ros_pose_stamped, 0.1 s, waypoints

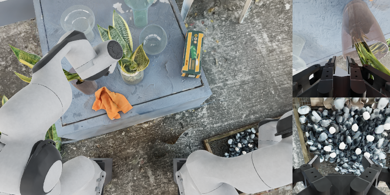R 114 -670 181, -3 10 -99, -96 -28 0, 85. L 525 273 524, 20 61 -77, -95 31 0, 22. Camera 113 -47 1406, 26 2 -96, 0 -100 -2
right_pose: {position: {x: 0.1139, y: -0.6701, z: 0.1809}, orientation: {x: -0.798, y: 0.600, z: 0.043, w: 0.030}}
right_gripper: {position: 0.0849}
left_pose: {position: {x: 0.5254, y: 0.2731, z: 0.5245}, orientation: {x: -0.551, y: 0.761, z: 0.201, w: 0.277}}
left_gripper: {position: 0.0220}

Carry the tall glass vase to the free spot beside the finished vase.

right_pose: {position: {x: 0.1139, y: -0.6705, z: 0.1798}, orientation: {x: -0.799, y: 0.600, z: 0.043, w: 0.031}}
left_pose: {position: {x: 0.5210, y: 0.2756, z: 0.5155}, orientation: {x: -0.554, y: 0.768, z: 0.190, w: 0.260}}
left_gripper: {position: 0.0217}
